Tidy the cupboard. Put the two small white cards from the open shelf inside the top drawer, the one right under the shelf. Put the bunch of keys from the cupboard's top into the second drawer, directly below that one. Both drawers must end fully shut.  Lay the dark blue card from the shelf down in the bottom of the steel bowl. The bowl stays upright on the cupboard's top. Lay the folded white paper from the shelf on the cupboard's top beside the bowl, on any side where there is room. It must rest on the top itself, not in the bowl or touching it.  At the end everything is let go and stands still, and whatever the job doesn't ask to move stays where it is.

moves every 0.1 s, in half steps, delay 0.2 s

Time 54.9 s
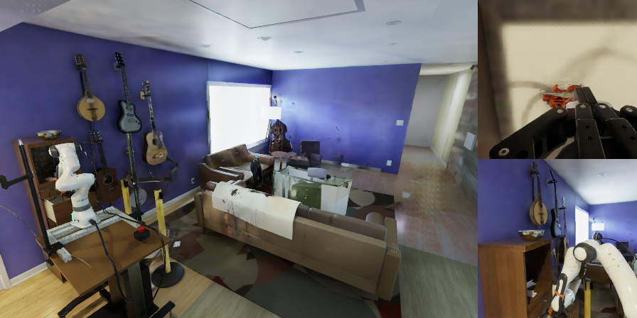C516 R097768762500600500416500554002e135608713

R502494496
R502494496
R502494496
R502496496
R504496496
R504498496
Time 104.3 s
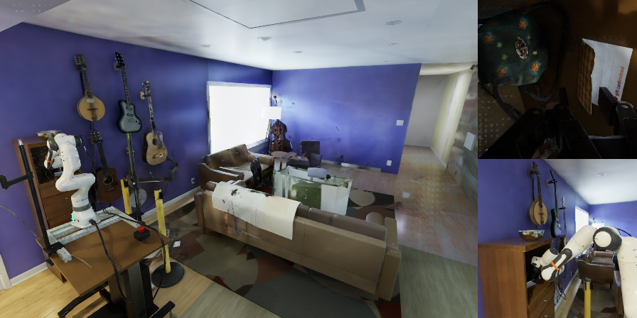C516 R046678793449571548544570444036e152588693

R504502496
hold
hold
hold
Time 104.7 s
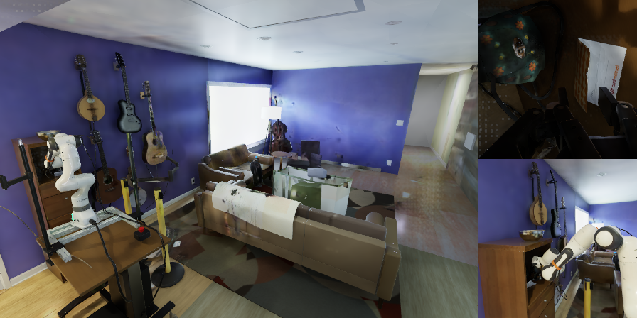C516 R047678792449571548544570443036e153588692

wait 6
R488510510
R481520519
R471532527
R461540536
R457538540
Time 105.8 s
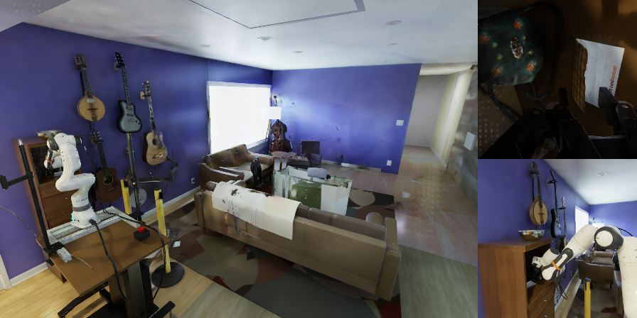C516 R047679792450572548544569443036e153588692

R457536540
R461528536
R465522533
R471514527
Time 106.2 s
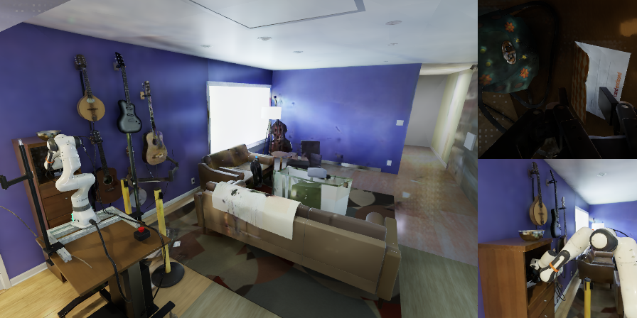C516 R044684795450573547545568442036e149591696

R475508523
R479504519504502504464
R483502517504502504464
R483502515504502504467
